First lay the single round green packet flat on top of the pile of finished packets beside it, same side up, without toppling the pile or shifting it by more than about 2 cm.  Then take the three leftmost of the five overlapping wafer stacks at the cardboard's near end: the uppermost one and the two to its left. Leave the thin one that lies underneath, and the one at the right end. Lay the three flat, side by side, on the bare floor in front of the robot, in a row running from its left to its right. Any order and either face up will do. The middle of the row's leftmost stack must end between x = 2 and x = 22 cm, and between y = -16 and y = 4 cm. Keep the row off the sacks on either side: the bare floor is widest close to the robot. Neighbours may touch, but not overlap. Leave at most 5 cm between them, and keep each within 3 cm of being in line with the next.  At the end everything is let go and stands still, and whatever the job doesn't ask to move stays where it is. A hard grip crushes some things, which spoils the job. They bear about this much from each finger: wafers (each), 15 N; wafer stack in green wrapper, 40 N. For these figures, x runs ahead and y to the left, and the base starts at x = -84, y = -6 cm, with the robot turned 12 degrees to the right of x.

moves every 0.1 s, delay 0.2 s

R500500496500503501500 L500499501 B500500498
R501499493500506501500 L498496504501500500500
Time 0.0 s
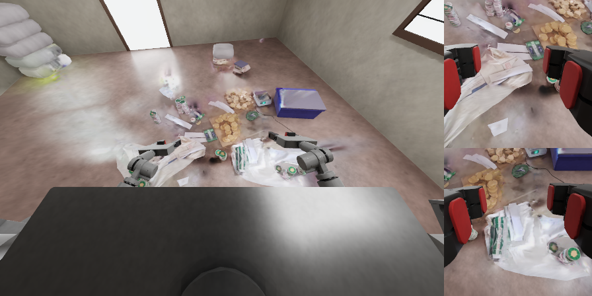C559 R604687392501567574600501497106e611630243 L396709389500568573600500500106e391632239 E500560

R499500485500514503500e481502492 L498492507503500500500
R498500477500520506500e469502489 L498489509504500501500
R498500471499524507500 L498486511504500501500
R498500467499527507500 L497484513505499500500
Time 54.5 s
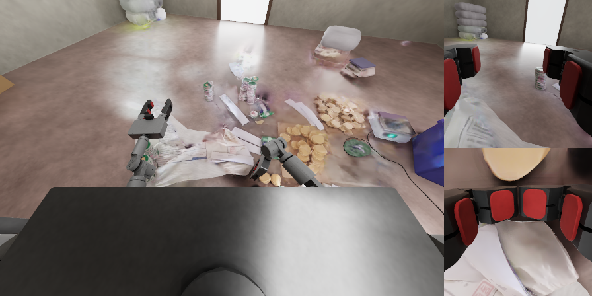C559 R563745336494600502454499411001e591627268 L395641418499506600600500501106e420631242 E500560

R508506497e513502498
R511501494e517503495
R512500493
R513500493
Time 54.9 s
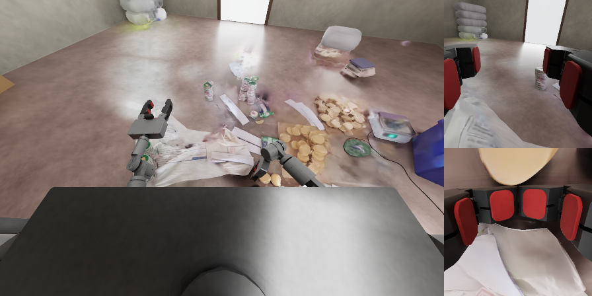C559 R564748336493600503454500411001e594627268 L395641418499506600600500501106e420631242 E500560

R511500494
R510500495
R506500497
R502500498
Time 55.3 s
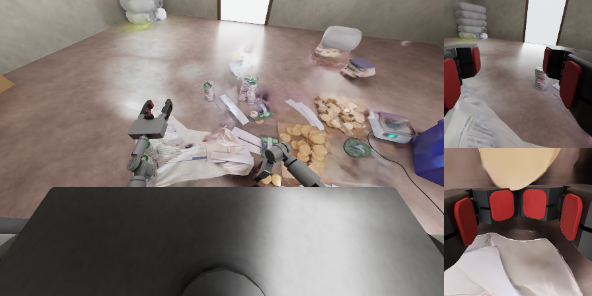C559 R569748334493600504454500411001e598628265 L395641418499506600600500501106e420631242 E500560

hold
hold
hold
hold
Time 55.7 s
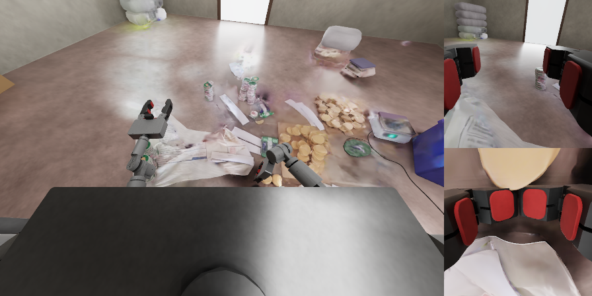C559 R570748333493600503454500411001e599629264 L395641418499506600600500501106e420631242 E500560

R504500499 Le505498502
R507500497 Le505498502
R507500496
R507500496
R504500497
R501500498
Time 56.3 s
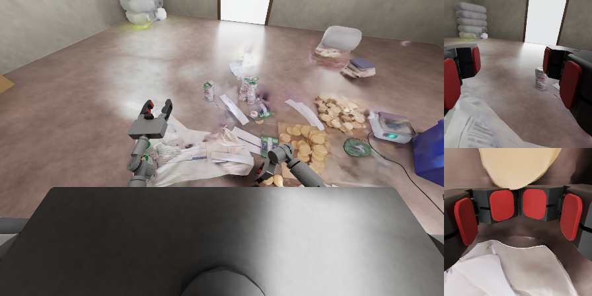C559 R572748332493600503454500411001e600629263 L395641418499506600600500501106e421631243 E500560

R500500500
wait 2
R495500503
R490499505
R489496506
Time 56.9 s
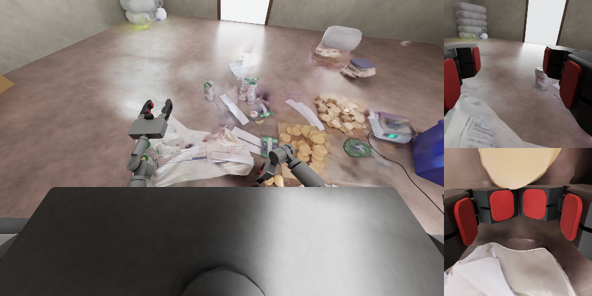C559 R573749332493600503454499411001e600629263 L395641418499506600600500501106e421631243 E500560

R490495507501499499500
R492485505500499499500
R497475502499500498500
R505477500499499497500
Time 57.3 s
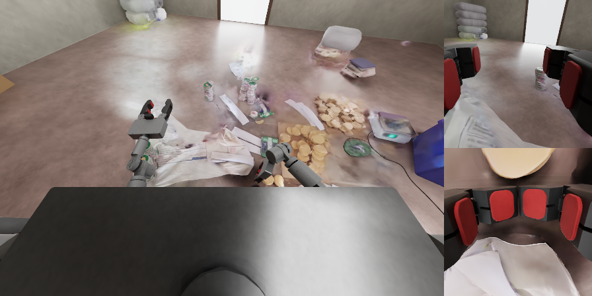C559 R570747333494600503455500411001e598629265 L395641418499506600600500501106e421631243 E500560

R511483498499496497500e510497505
R524491495499492497500e519499502
R536498491498489497500
R544500491498487496500
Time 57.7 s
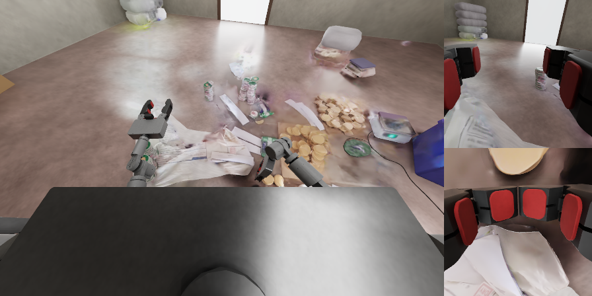C559 R571738333497600502459500409001e599628267 L395641418499506600600500501106e421631243 E500560

R545500489499486495500
R545499491499488496500
R544499492499490496500
R537501494499492497500
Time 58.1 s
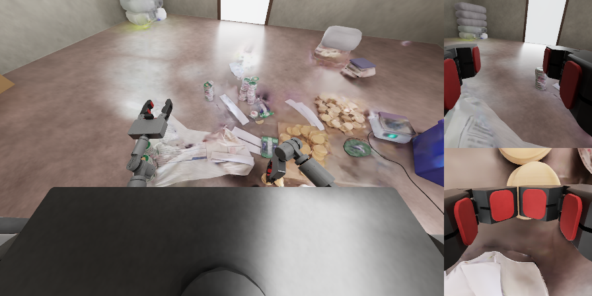C559 R590738330504600500477501403001e609628265 L395641418499506600600500501106e421631243 E500560

R531502496499493498500
R519508498500496499500
R508514499
R502514500
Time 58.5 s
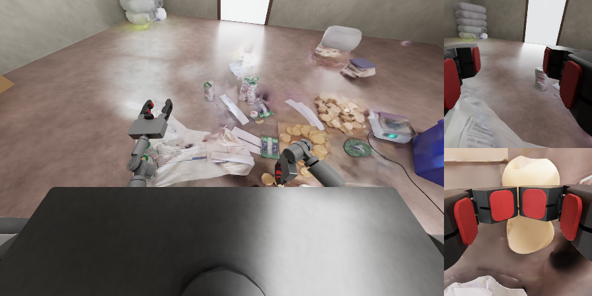C559 R606739327508600499489500401001e617627263 L395641418499506600600500501106e421631243 E500560

R500512501
R500506501
hold
hold
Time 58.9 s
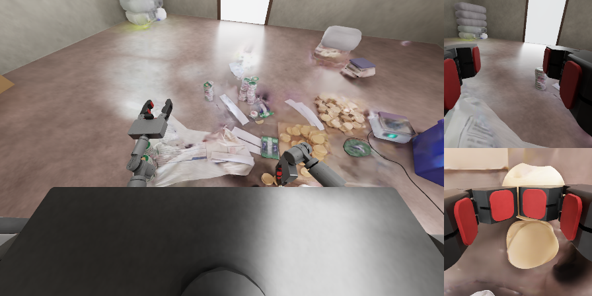C559 R608744327509600499488500401001e618627262 L395641418499506600600500501106e421631243 E500560

hold
R495500500
R491501499500500498500
R486501500500501498500
R483501501500503498500
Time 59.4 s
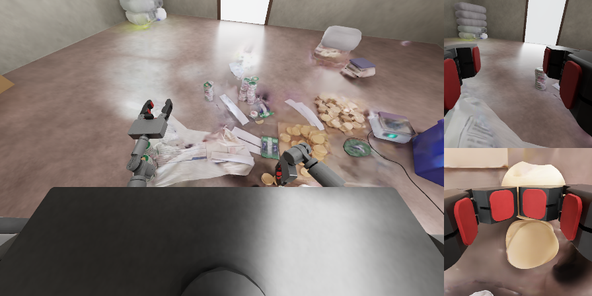C559 R607745327509600499489501401001e617628262 L395641418499506600600500501106e421631243 E500560

R481500501499505499500
R500500500500500500500 B500500500
R500500500500500500500 B500500500
R496502498499503499500
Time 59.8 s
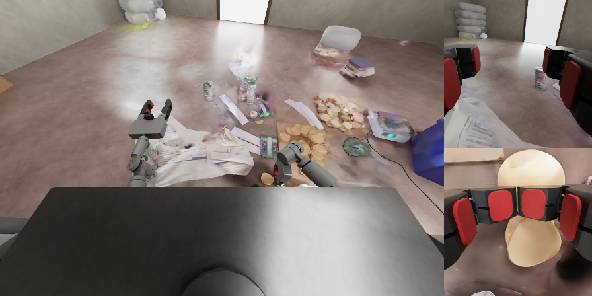C559 R602745328511599499486501401001e612628264 L395641418499506600600500501106e421631243 E500560

R494500499
hold
hold
hold
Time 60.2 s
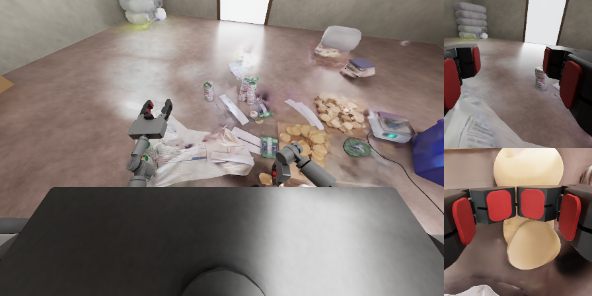C559 R601745327511599498485500401001e612628264 L395641418499506600600500501106e421631243 E500560

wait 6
R499499500500501499500
R497499500
R497499500500502499500
R497498500500503498500
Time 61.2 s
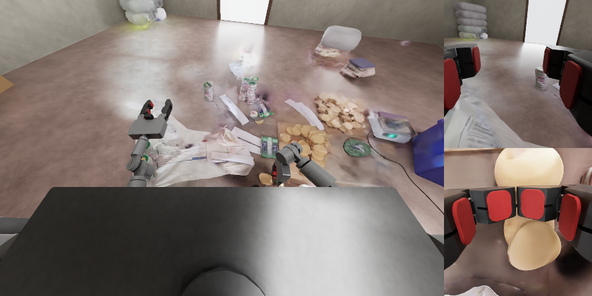C559 R601745327512599498485500401001e611628264 L395641418499506600600500501106e421631243 E500560

R497498501
R497499501500502499500
R497499500
R496499500500502499500
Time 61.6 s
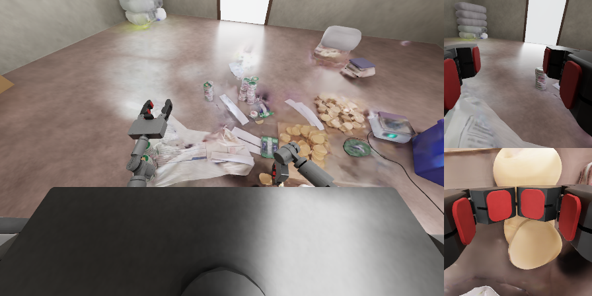C559 R600745327514599498482500402001e610628265 L395641418499506600600500501106e421631243 E500560

R497499500499503499500
R497499501499503499500
R497499501
R496500500500502499500
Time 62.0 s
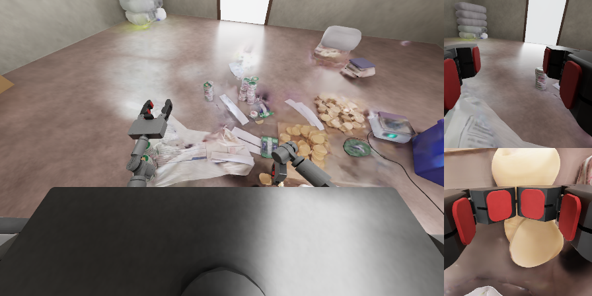C559 R599744327515599496478500402001e607627267 L395641418499506600600500501106e421631243 E500560

R497500500
R497499500500502500500
R497499500
R497500500500502500500
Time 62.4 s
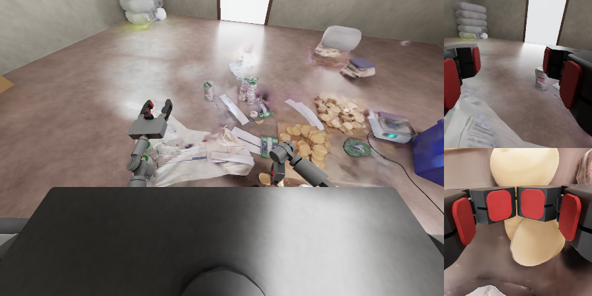C559 R598744327516599496476500403001e606627268 L395641418499506600600500501106e421631243 E500560

R497500500500502499500
R496499500500502499500
R496499500501502500500
R497500500501502500500
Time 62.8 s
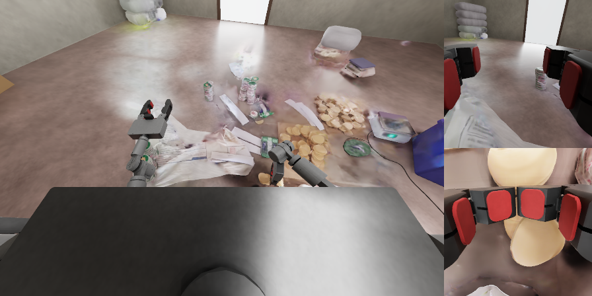C559 R597744327516599495473500404001e605627268 L395641418499506600600500501106e421631243 E500560

R498500500
R498499499500502500500
R497499500
R497500500500502501500
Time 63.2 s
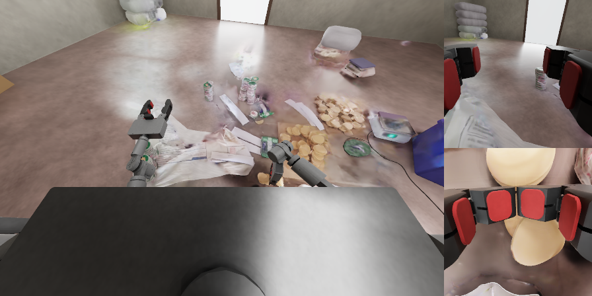C559 R596744327516599496471500404001e604627268 L395641418499506600600500501106e421631243 E500560

R497500499
R497499499500502500500
R496500499
R496500500500502500500
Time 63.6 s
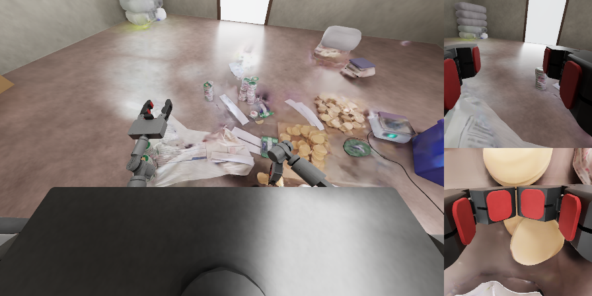C559 R595744326515599495469500405001e603627268 L395641418499506600600500501106e421631243 E500560

R497499500
R498499499500501501500
R497500500501502501500
R497500499
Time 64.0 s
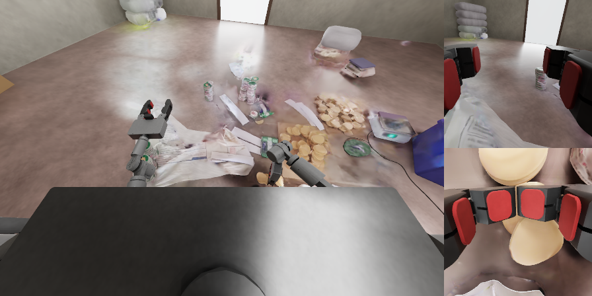C559 R593744326514599495467500406001e603627268 L395641418499506600600500501106e421631243 E500560

R497500499500502500500
R497500500
R496500500500501501500
R496499499500502501500
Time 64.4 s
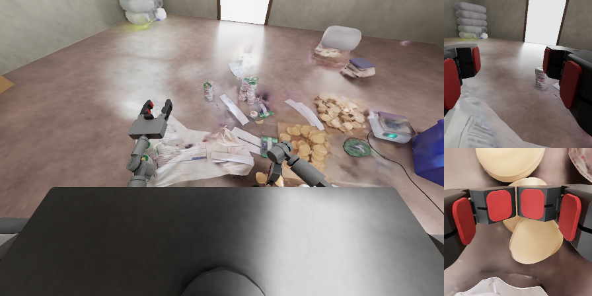C559 R592745326513599495464500407001e603627267 L395641418499506600600500501106e421631243 E500560

R498499499
R499500500
R497500500501501501500
R496500499
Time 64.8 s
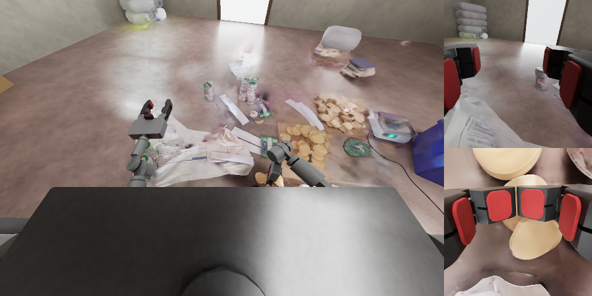C559 R591744326512599495463500407001e602627267 L395641418499506600600500501106e421631243 E500560

R497500499
R497500500500502501500
R497500500
R496500499501501501500
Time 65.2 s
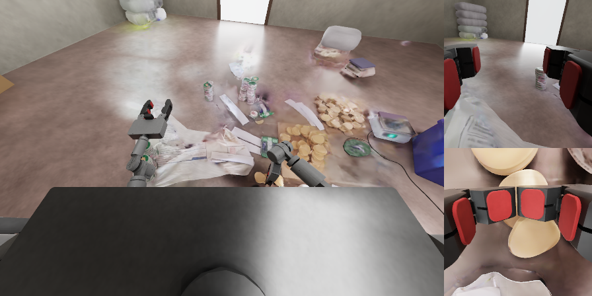C559 R590744326511599496462500408001e602628267 L395641418499506600600500501106e421631243 E500560

R497499499
R498500499
R498500500500501501500
R496499500e504499501
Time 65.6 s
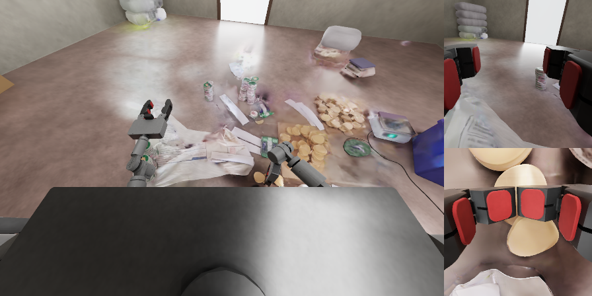C559 R588744325509600496461500408001e603628266 L395641418499506600600500501106e421631243 E500560

R497500499500502501500
R496500500
R497500500501501500500
R497500500501501501500
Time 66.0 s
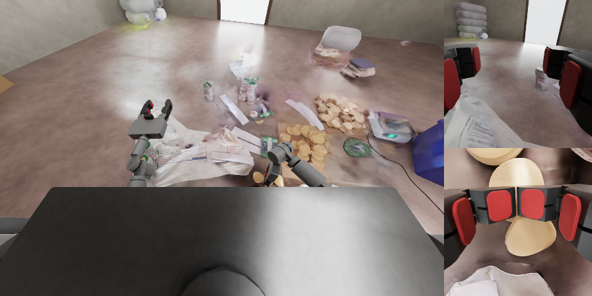C559 R586745325507600496459499409001e603628266 L395641418499506600600500501106e421631243 E500560

R498500500
R497500500
R497500500
R496499500
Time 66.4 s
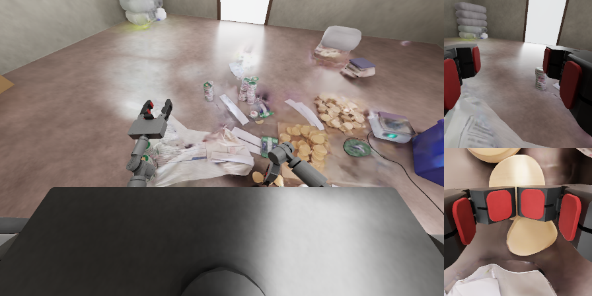C559 R585745325506600497458500409001e603628265 L395641418499506600600500501106e421631243 E500560

R496499501
R497500501500501500500
R497500500
R496500500
R497500500
